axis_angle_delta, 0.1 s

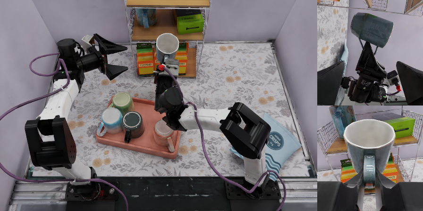R 401 16 285, 97 -8 24, -5 -99 -12, 13. L 405 168 304, 54 -83 -18, 15 -11 98, 90. Camera -185 26 975, 50 2 -86, 0 -100 -3

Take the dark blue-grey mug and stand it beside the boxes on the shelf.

right position: 0.3 1.0 3.4; rotation: -0.73 -0.69 0.05 10.2; gripper: 0.0
left position: -0.1 0.0 0.2; rotation: -0.51 -0.70 -0.50 0.5
